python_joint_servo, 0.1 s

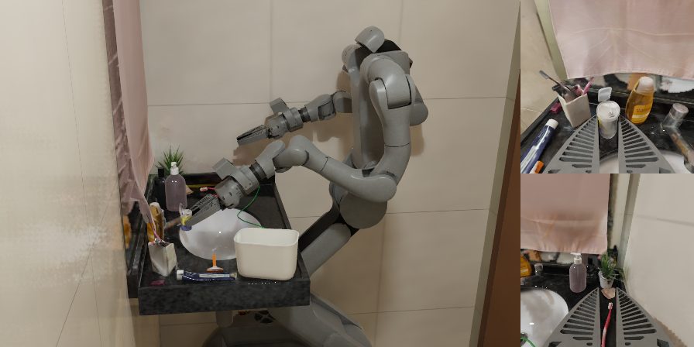R joints -146 3 10 -167 -1 -36 9, 390 -278 213, 93 -3 -37, 1 -100 9, 24. L joints 95 -2 13 -129 -16 56 38, 584 193 111, 84 19 -51, 22 -97 1, 30. Camera 534 1786 836, -10 -93 -34, -99 10 0
right.servo_j([-2.547, 0.051, 0.181, -2.909, -0.015, -0.630, 0.150])
right.gripper.move(0.024)
left.servo_j([1.657, -0.040, 0.229, -2.256, -0.283, 0.977, 0.659])
left.gripper.move(0.030)

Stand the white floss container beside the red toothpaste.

right.gripper.move(0.026)
left.servo_j([1.679, 0.017, 0.252, -2.309, -0.305, 1.022, 0.602])
left.gripper.move(0.000)
